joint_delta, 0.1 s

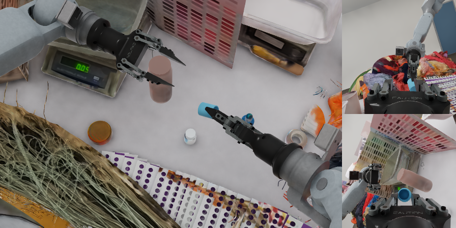R joints 11 31 -80 86 116 -17 -39, 472 -83 178, 24 92 -33, 35 -39 -85, 28. L joints 28 -58 7 -65 -37 -30 73, 489 15 222, 1 -100 0, -94 -1 -33, 47. Camera 110 -203 952, 37 22 -90, 51 -86 0

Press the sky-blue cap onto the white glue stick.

R449531531448518514410487 L500500500500500500500501
